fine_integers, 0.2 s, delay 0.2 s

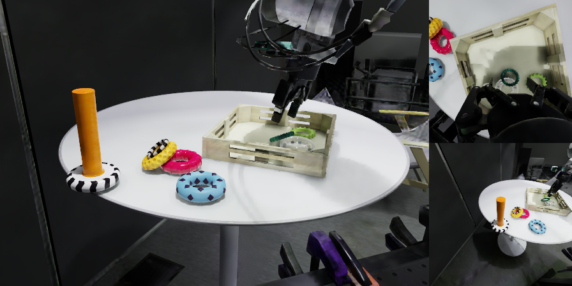R 627 -69 70, 11 23 -97, 59 -80 -12, 88. Camera -159 380 366, 88 -30 -38, -32 -95 1
62679,-6934,6990,-28047,-8933,-2671,8760

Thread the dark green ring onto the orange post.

62737,-6873,6870,-28011,-8888,-2596,8760
